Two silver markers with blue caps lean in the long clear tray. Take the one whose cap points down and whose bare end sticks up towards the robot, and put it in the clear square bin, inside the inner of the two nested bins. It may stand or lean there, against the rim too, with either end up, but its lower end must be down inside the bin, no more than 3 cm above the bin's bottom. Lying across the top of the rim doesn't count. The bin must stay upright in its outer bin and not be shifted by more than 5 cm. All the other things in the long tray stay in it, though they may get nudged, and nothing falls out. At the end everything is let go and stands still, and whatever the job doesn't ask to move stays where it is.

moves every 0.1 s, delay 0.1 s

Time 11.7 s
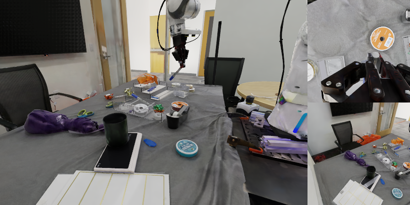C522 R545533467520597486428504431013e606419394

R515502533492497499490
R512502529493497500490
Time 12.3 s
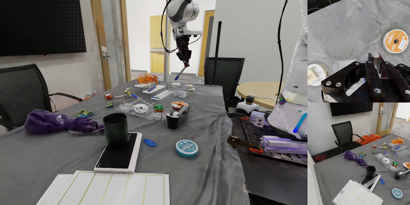C522 R554534478525595480428504430013e602423402

R501501515496498503490
R500501512496498503490
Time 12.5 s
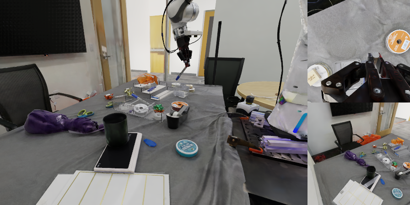C522 R555534481526594479428505430013e601424403

R499501511496497503490
R499501510496497503490
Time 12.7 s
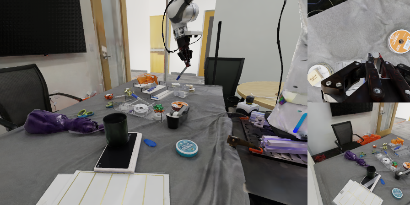C522 R556534482527594479428505431013e601425404

R499502510497497504490
R499502510497498504490
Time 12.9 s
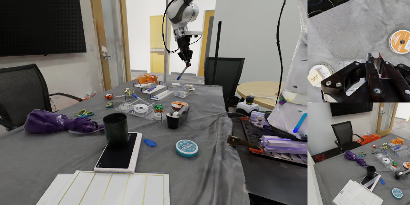C522 R557534484527594478428504430013e600425405

R498501507497498504490
R496501505497498504490
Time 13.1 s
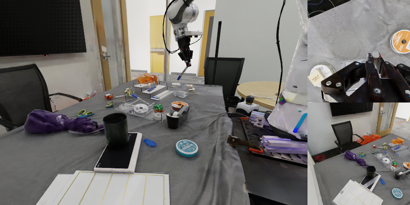C522 R558534485527594478428505430013e600426406

R494501503497497504490
R493501501497497504490
